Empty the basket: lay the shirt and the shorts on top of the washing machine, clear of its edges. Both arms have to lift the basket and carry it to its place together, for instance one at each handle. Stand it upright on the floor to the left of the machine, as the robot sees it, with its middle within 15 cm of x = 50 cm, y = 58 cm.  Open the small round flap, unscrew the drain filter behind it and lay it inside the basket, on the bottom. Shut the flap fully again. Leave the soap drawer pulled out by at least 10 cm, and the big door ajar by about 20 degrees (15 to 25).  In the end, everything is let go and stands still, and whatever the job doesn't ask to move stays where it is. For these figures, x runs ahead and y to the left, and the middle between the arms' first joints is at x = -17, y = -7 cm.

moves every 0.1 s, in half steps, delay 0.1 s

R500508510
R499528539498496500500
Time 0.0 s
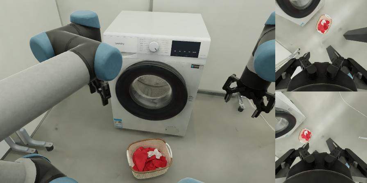C539 R585606351502600503561501421085 L461612371499600499564500423085

R492562579498494500500
R478608624496488503500
R454658663494484503500
R420708687492482503500
R427678649492484501500
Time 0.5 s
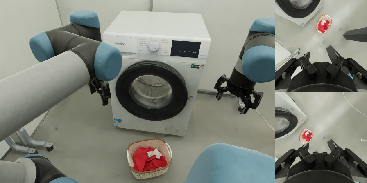C539 R583617365502600503565501424085 L461612371499600499564500423085

R396710645492484501500
R416660596492488501500
R385698596492486501500
R357730585492484499500
R379692562492486499500
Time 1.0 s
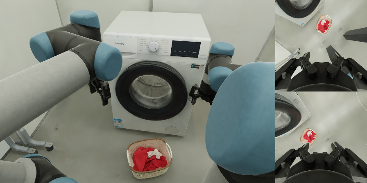C539 R570644386501600499570499429085 L461612371499600499564500423085

R360712548492486499500
R356710526492486499500
R386666512494488499500
R392654501494490499500
R417620493496492499500
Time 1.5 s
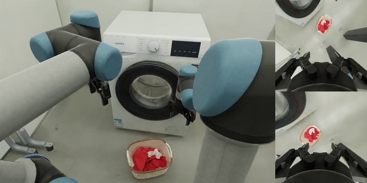C539 R550674395501600496575497434085 L461612371499600499564500423085

R443586490496494499500
R464556490
R480532491
R490518492
R495512493
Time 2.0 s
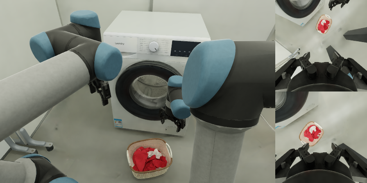C539 R541685394502600495577496437085 L461612371499600499564500423085

R499508492
R499506494
R499504494
R499502496
hold
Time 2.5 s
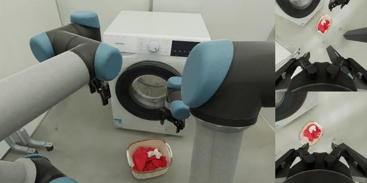C539 R541687394502600494577495437085 L461612371499600499564500423085

hold
R499510504502498500500
R493538516502488502500
R485582527505474503500
R473634539507456503500
R461684544509440504500
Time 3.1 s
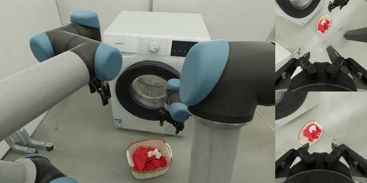C539 R540691394502600495580496440085 L461612371499600499564500423085

R450730539513426504500
R441762523515416503500
R453710512511432502500
R450720493513430502500
R452722472513428502500
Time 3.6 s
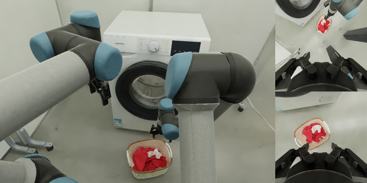C539 R534721399501600500595499469085 L461612371499600499564500423085

R451730454513426502500
R455722441512428500500
R460692436510436500500
R470646446508450501500
R479594463506466501500
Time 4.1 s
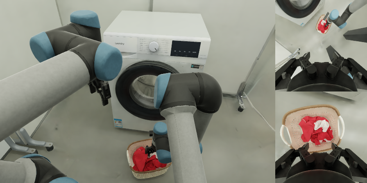C539 R527756392499600506600500508085 L461612371499600499564500423085

R488554480504480501500
R492528491504490499500
R496512499
R496506503
R499502504
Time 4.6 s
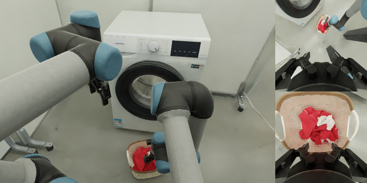C539 R525765388499600508598500519085 L461612371499600499564500423085

R499500504
R501500504
hold
hold
hold
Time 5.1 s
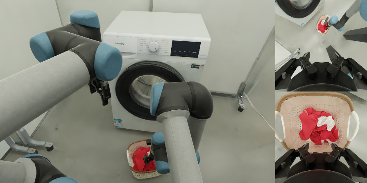C539 R525765388499600509598499519085 L461612371499600499564500423085

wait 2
R498510500
R498522502
R496534503
R494542503
R492546503
R493548505
R493550505
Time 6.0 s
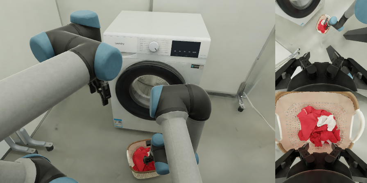C539 R524770389499600509598499519085 L461612371499600499564500423085

R492542503
R494544503
R494544503
R496546503
R497548505
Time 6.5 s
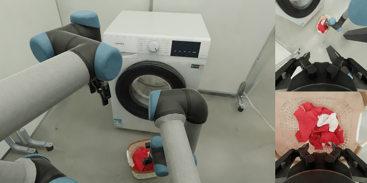C539 R524777390499600509598499519085 L461612371499600499564500423085

R497548505
R497550505
R496550503
R498542502
R498530500
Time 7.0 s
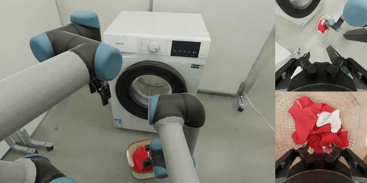C539 R523784390499600509598499519085 L461612371499600499564500423085

R498520500
R498510500
R498506500
R498502500500500502460
R498502500500500502460
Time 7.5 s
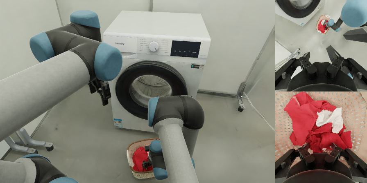C539 R523787391499600509598499519085 L461612371499600499564500423085

R498502498500500500460
R500500500
R500500500500500500460
R500500500500500500460
R502500500500500500460
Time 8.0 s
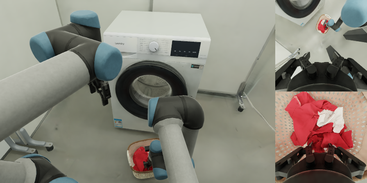C539 R523787391498600509598500519051 L461612371499600499564500423085

R502500500498500500460
R502500500498500500460
hold
hold
hold
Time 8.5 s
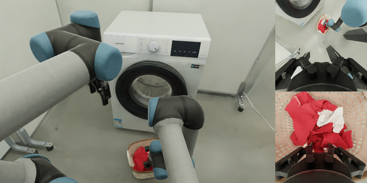C539 R523788391498600508598500519050 L461612371499600499564500423085

hold
R500486500
R500474500
R500462500
R500454500
R500450502
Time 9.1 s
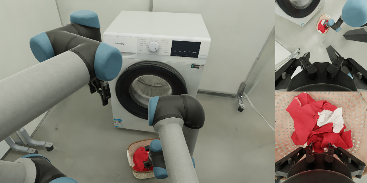C539 R523786390498600508598500519050 L461612371499600499564500423085

R500460502
R500458502
R500456502
R500452502
R498448502
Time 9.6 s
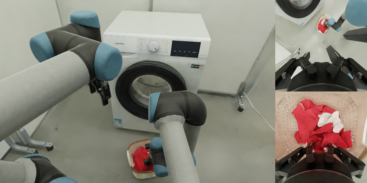C539 R523780390498600508598500519049 L461612371499600499564500423085

R499446504
R499458504
R500470502
R500480502
R500488502
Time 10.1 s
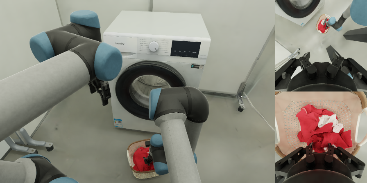C539 R523774390498600508598500519049 L461612371499600499564500423085

R500492502
R498494502
R498494502
R498496502
hold
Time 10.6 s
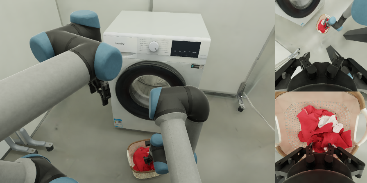C539 R523773390498600508598500519049 L461612371499600499564500423085

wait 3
R501492504
R499466514
R499428531498504500490
R500380545498508498490
R502330555496510499490
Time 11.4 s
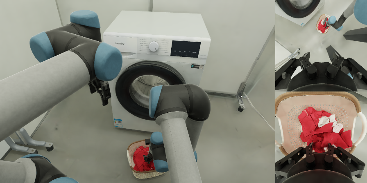C539 R523769392498600508598500519048 L461612371499600499564500423085

R504286554494514499490
R506248546493516497490
R508298531493512497490
R509282515493514497490
R511272496493514497490
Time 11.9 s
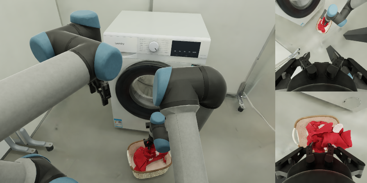C539 R523738400499600505599500513048 L461612371499600499564500423085

R514252477493516497490
R517244458491516497490
R515304461493512497490
R515318450493512497490
R517340446495512497490
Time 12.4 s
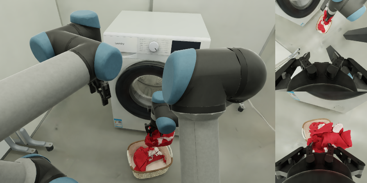C539 R524706398501600502600499506048 L461612371499600499564500423085

R514360445496510499490
R514390453496508499490
R510426466498506498490
R508458478
R506480489
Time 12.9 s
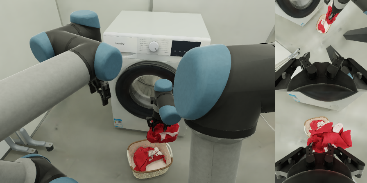C539 R526684390502600499600498501048 L461612371499600499564500423085

R505492493
R504496497
hold
hold
hold
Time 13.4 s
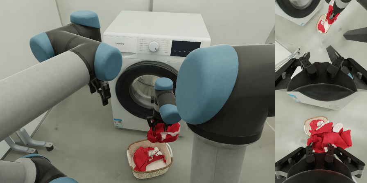C539 R526682389502600499600498500048 L461612371499600499564500423085

R515464528506500501490
R557362589520498500490
R621212651538498497490
R612230638536498498490
R592280605530498497490
R631186596539500493490
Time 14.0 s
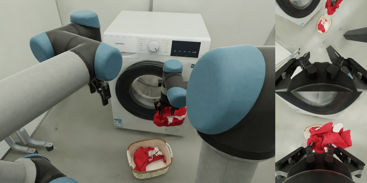C539 R536660402502599510600498500048 L461612371499600499564500423085

R603252567531500494490
R584300548524500496490
R621206527535500490490
R594266516527500491490
R575312509521498492490
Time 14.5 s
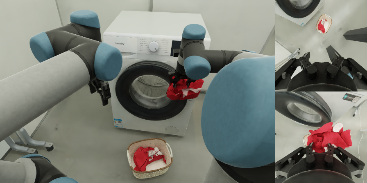C539 R552623412505597525600495499048 L461612371499600499564500423085

R593258485526500487490
R586268472526500487490
R570308473523500490490
R549364479515500493490
R526422487509500496490
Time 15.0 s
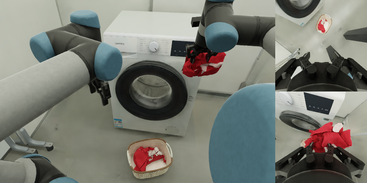C539 R565591410511592537599489498047 L461612371499600499564500423085

R513460494
R504478499
R500488502
R498492502
R498496502
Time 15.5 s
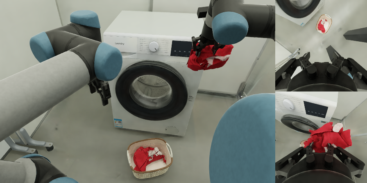C539 R568583409512591540599488498047 L461612371499600499564500423085

hold
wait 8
R499500508
R501490528502500500490
R501474563504498501490
R502456601509498503490
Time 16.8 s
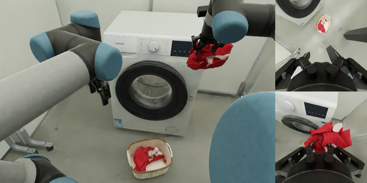C539 R567583410512591540599488498047 L461612371499600499564500423085

R502440644513498504490
R500428681517498505490
R498424712519498507490
R494426735522498508490
R490434750524496508490
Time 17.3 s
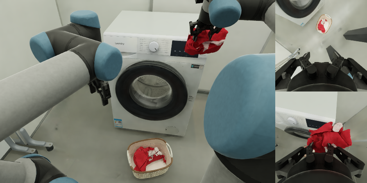C539 R568575429510589545599490498047 L461612371499600499564500423085

R485444757526496510490
R481458755526496510490
R477474746526496510490
R474488728524496510490
R472500706522494508490
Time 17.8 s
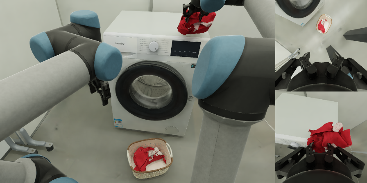C539 R566566470505582557600495499047 L461612371499600499564500423085

R471510680520494509490
R472516651518496507490
R475518620515496505490
R481514587511498504490
R488510555507498503490
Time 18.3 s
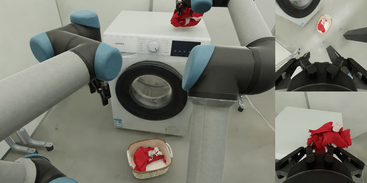C539 R562567495500577564600499501047 L461612371499600499564500423085

R491506530
R495502515
R497500507
R496500503
hold
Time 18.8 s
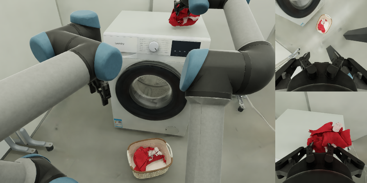C539 R561569501499575567600500502047 L461612371499600499564500423085

hold
R500512500
R500524500
R500536500
R500542500
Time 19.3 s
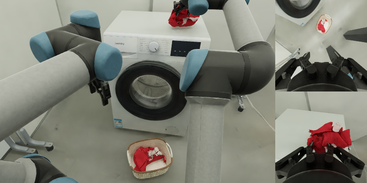C539 R561570502499575566600500502047 L461612371499600499564500423085

R502532498
R502520498
R501512496
R501510496500500500539
R501508496500500500539
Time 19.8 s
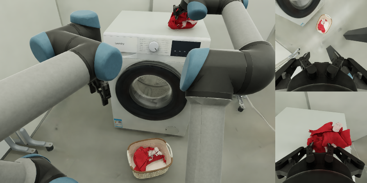C539 R560574502499574567600500502047 L461612371499600499564500423085

R502508498500500500539
R502508498498500500539
R502508498498500500536
R502504498498500500522
R502502498500500500508
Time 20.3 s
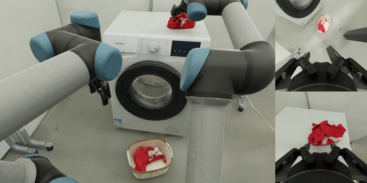C539 R560575502499574567600500502077 L461612371499600499564500423085

hold
R502496500
R502492500
R502492500
R502492500
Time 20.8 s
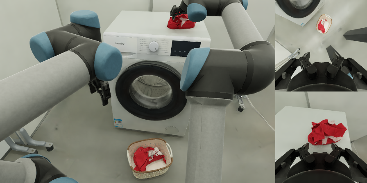C539 R560576501498575566600500502085 L461612371499600499564500423085

R500494500
hold
R499488496
R500478490
R499468486
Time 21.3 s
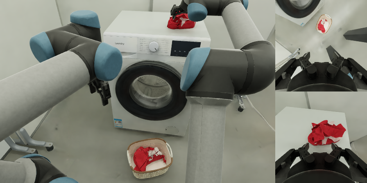C539 R561575501499574567600500502085 L461612371499600499564500423085

R501460482
R501460482
R501458482
R501458482
R500456480
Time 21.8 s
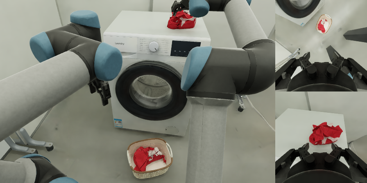C539 R561569499499574567600500502085 L461612371499600499564500423085

R500454480
R498458480
R499468486
R498478490
R499488494
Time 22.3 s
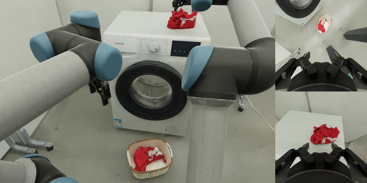C539 R561564496499574567600500502085 L461612371499600499564500423085

R499494496
hold
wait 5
R504500497
R512498490
R524498473498502498500
